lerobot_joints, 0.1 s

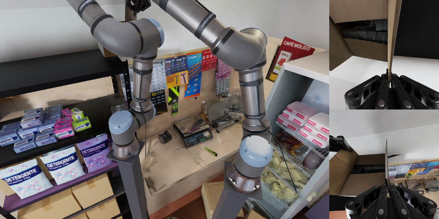R joints -13 -111 -40 -79 71 30, 384 358 625, 45 52 -72, 66 -74 -11, 4. L joints -21 -81 -64 -101 66 198, 383 638 627, 50 21 -84, -65 73 -21, 4. Camera -538 -82 748, 77 23 -60, 29 -96 0
{"right_j1.pos": -13.3, "right_j2.pos": -111.1, "right_j3.pos": -40.0, "right_j4.pos": -79.0, "right_j5.pos": 71.3, "right_j6.pos": 30.0, "right_grip.pos": 4, "left_j1.pos": -20.7, "left_j2.pos": -81.2, "left_j3.pos": -63.7, "left_j4.pos": -101.2, "left_j5.pos": 66.5, "left_j6.pos": 198.4, "left_grip.pos": 5}

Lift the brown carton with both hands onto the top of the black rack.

{"right_j1.pos": -11.2, "right_j2.pos": -112.3, "right_j3.pos": -38.6, "right_j4.pos": -80.0, "right_j5.pos": 69.9, "right_j6.pos": 32.7, "right_grip.pos": 0, "left_j1.pos": -16.4, "left_j2.pos": -81.9, "left_j3.pos": -63.1, "left_j4.pos": -104.1, "left_j5.pos": 63.1, "left_j6.pos": 202.8, "left_grip.pos": 0}
